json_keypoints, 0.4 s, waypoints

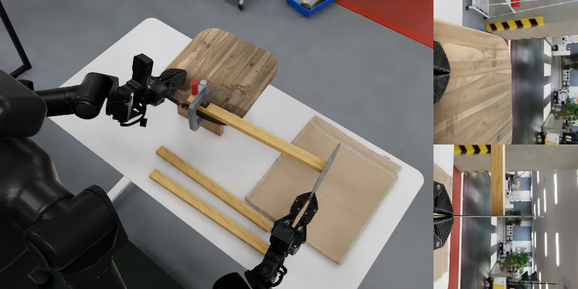R 516 -448 152, 99 11 2, 11 -99 -1, 2. L 590 76 210, 94 0 -33, 0 -100 1, 0. Camera -68 -611 1270, 41 35 -84, 64 -77 -1
{"right": {"points": [396.8, -461.3, 150.1, 514.8, -437.0, 152.5, 517.3, -458.9, 152.4]}, "left": {"points": [477.0, 76.0, 249.0, 590.5, 66.4, 209.8, 590.4, 86.4, 209.7]}}

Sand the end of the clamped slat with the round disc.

{"right": {"points": [394.8, -461.3, 206.4, 512.9, -437.6, 209.2, 515.2, -457.5, 209.1]}, "left": {"points": [476.1, 75.7, 247.1, 589.0, 65.6, 206.6, 589.0, 85.6, 206.5]}}
